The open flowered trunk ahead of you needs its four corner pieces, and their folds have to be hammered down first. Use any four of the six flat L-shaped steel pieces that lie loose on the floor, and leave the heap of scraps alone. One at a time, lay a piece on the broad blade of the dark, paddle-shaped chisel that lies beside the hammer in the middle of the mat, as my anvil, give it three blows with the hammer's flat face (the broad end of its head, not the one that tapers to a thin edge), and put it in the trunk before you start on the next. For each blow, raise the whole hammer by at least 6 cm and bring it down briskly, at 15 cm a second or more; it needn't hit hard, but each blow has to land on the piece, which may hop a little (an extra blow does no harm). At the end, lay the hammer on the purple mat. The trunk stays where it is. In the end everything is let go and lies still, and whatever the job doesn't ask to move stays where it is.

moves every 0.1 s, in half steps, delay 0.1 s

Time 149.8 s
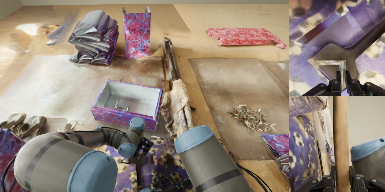C547 R567714306591500541507401484027 L488738343494598483446483418012

L500490502
hold
hold
L499492508
L498468536500498498490
L495430572502498498490
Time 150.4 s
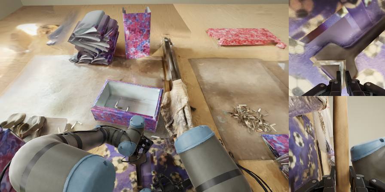C547 R567714306591500541507401484027 L488735344495598483446483418012

L487390603504498497490
L477356618506498497490
L465330621508498497490
L456312607508498499490
L449306588508498499490
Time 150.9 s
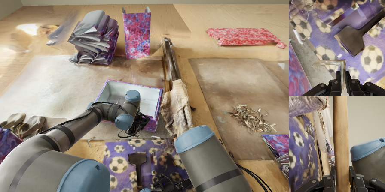C547 R567714306591500541507401484027 L483701370497599488447488416012

L445312566506496499490
L446332544506498499490
L457366525
L470414510
L488462502
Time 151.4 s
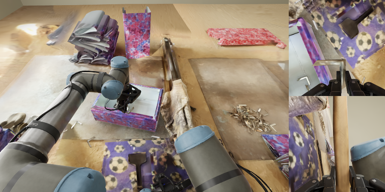C547 R567714306591500541507401484027 L473668380498600492448492415012

L496490500
hold
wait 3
L498508514502498500490
L493528554
L486564609504498499490
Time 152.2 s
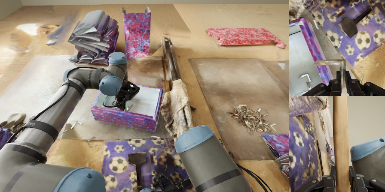C547 R567714306591500541507401484027 L472667384498600493449493414012

L479602657
L469640686504498499490
L457672698504496499490
L448700695506496499490
L442714676504498499490
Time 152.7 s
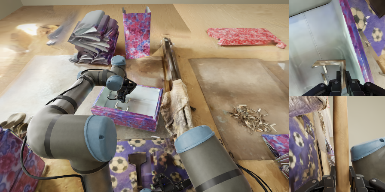C547 R567714306591500541507401484027 L465695420499600496450496413012

L441714648504498499490
L443696616
L454660581504498499490
L470604547
L488548519
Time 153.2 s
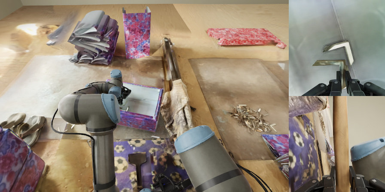C547 R567714306591500541507401484027 L453737449500600500451499413012

L497512506
hold
hold
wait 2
L500500498500500500519
L500500498500500500519
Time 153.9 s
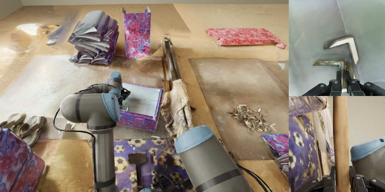C547 R567714306591500541507401484027 L452741451500600500451500413012

L500500500500500500519
L500498500500500500508
hold
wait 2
L496490501500496500500
L485462504500486500500
